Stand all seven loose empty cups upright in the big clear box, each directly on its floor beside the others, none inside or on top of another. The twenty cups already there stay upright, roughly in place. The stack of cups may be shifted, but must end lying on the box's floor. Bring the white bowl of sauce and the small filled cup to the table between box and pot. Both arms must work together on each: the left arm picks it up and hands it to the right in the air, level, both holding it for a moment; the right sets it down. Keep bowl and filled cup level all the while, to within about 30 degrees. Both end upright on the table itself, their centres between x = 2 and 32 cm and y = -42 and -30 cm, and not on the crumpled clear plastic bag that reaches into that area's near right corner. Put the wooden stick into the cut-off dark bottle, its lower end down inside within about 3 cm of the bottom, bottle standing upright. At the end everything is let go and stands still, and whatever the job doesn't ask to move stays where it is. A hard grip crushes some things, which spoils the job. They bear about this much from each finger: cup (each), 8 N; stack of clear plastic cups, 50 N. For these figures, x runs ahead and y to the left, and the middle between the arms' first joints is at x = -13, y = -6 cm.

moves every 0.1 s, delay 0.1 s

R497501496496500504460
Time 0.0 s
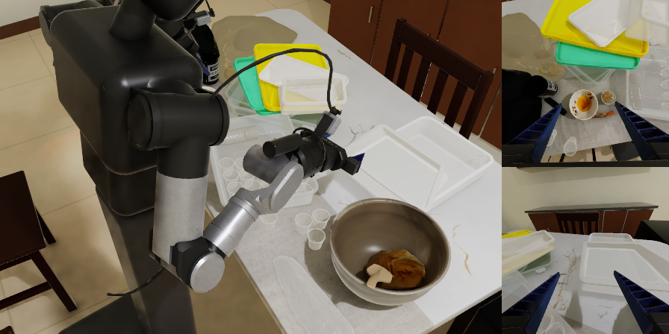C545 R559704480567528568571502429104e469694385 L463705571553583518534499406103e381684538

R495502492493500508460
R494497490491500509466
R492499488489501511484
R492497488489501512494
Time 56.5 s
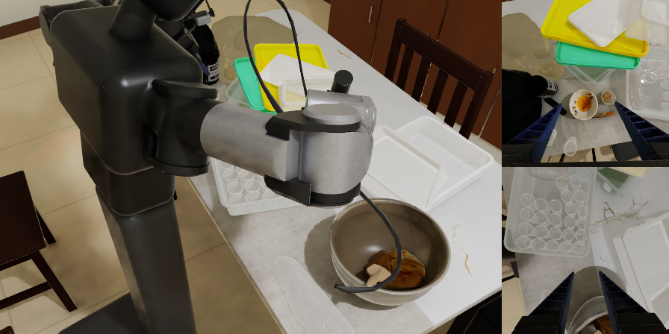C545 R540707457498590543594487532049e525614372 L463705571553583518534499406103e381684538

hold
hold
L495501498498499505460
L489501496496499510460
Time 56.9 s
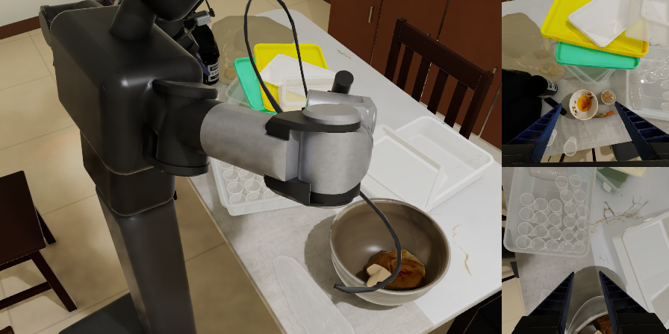C545 R540707457497590543594487532049e524613372 L462705571552584518535498406096e381683539

L489500497496500511466e498476527
L489501497497499511485e494471527
L488502497497499511494
L490502497497499510500
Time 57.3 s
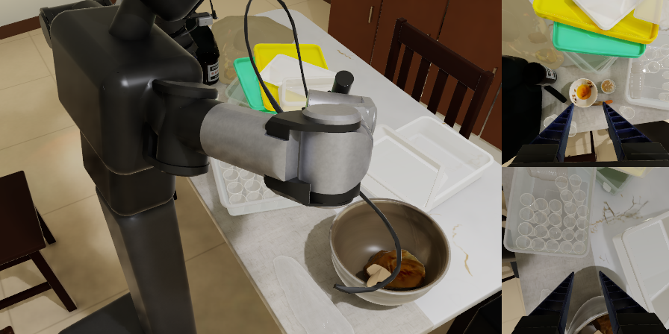C545 R540707457497590543594487532049e524613372 L457706569538592513537499407056e381675549

L491501498497499509500e498476518
L491501498497500508500e497475517
L493501499498499507500
L495501499499499505500
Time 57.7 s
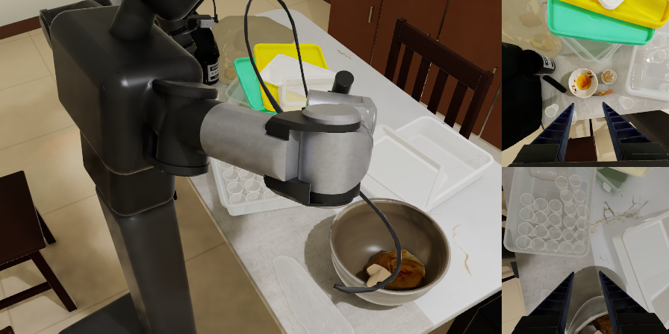C545 R540707457497590543594487532049e524613372 L454706568527596510538499407055e381667555

L495500498498500504500e496480510
L495500498498500505500e495475512
L493501500499499506500
L495501499499499504500
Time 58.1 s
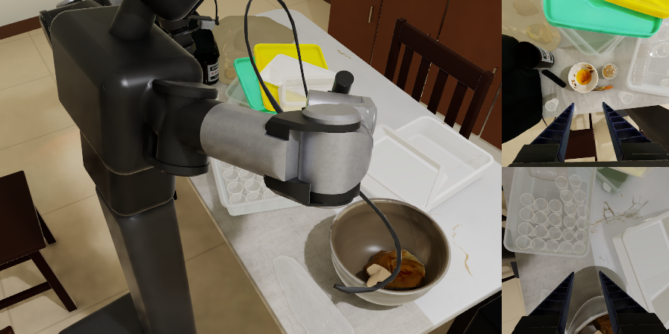C545 R540707457497590543594487532049e524613372 L451706567519598507539499408055e381659559

L496501499498500504500e498480508
L496500499498500504500e497474509
L496500501500499504500
L497501499499499503500
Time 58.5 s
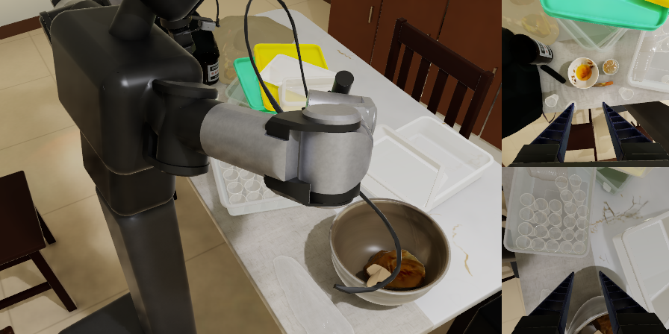C545 R540707457497590543594487532049e524613372 L449706567514599505539499408055e381653562

L498500500e497481505
L497500500499500502500e496474506
L495501500500500503500
L497500500499499503500
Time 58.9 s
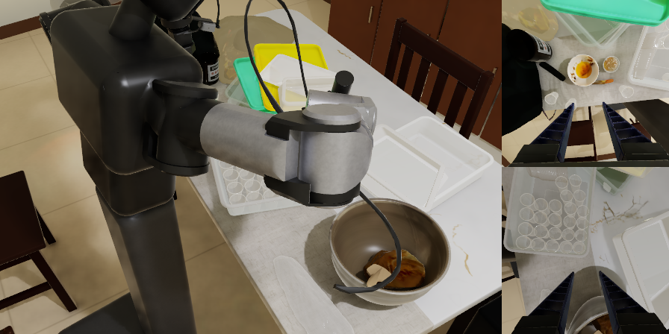C545 R540707457497590543594487532049e524613372 L448707566510599504539499408055e381646564

L497500499499499503500e502482504
L497500500499499503500e501477505
L496500500499500503500
L497500500499500503500
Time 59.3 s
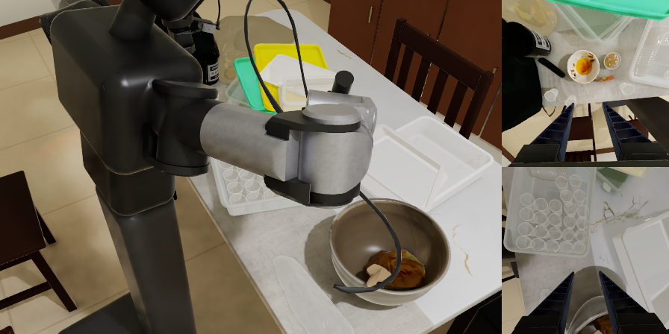C545 R540707457497590543594487532049e524613372 L447707566506600502540500408055e381641565

L497500499499500503500e504487503
L498501499e502483502
L498500501
hold
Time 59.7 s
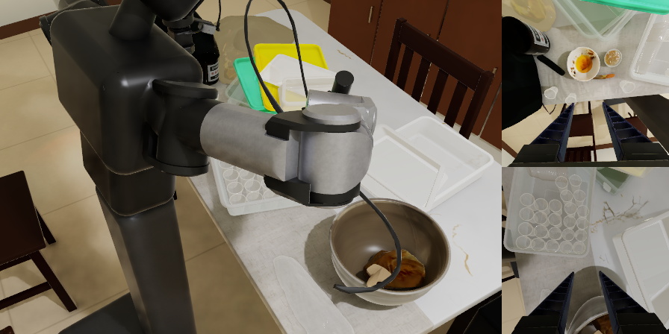C545 R540707457497590543594487532049e524613372 L446707565503600501540500408055e382636566

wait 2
L500500501e501500500
L500502502500502500500e501500500
L499504503500505500500e500500500
L497506505499507500500e498499500
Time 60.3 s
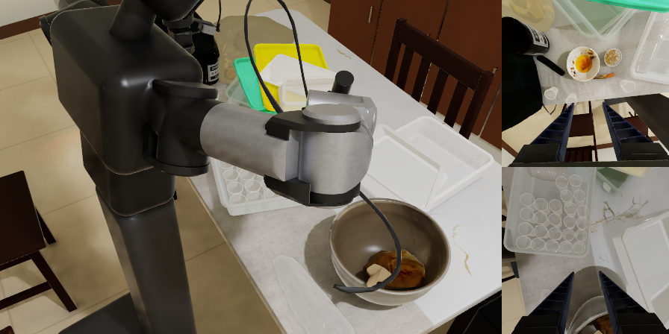C545 R540707457497590543594487532049e524613372 L446707566503600501538499407055e382636566

L496508506499509501500e497499499
L495510508499511501500e497498499
L495510510499513500500e495498498
L492512511499513500500e494498498
